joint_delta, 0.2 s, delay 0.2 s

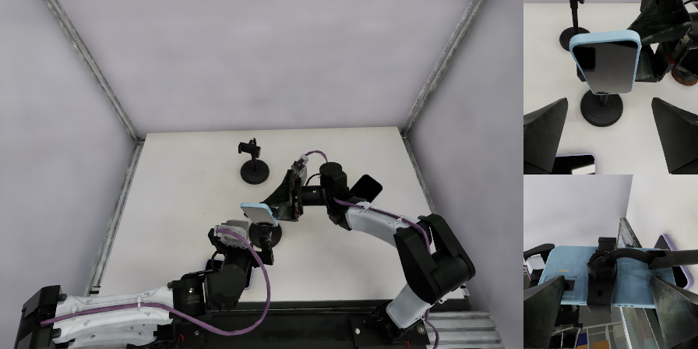R joints 25 99 53 26 -57 68, 291 10 198, 10 98 -18, 8 -19 -98, 91. L joints -78 60 35 12 -62 -19, 204 61 237, 96 -24 -14, -22 -97 13, 90. Camera -81 20 904, 57 2 -82, -1 -100 -2

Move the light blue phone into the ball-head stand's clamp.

R501500503522509515501 L501501500503498500501
